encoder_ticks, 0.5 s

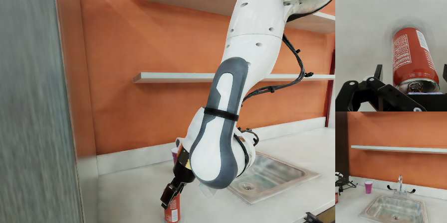R joints 22 17 13 -155 12 198 -16, 414 270 70, 35 24 -91, -57 82 0, 87. Camera -47 463 438, 92 -38 -14, -39 -92 -3
2299,2242,2197,280,2188,4297,1872,87

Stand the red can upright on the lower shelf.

2301,2242,2195,280,2189,4297,1872,43
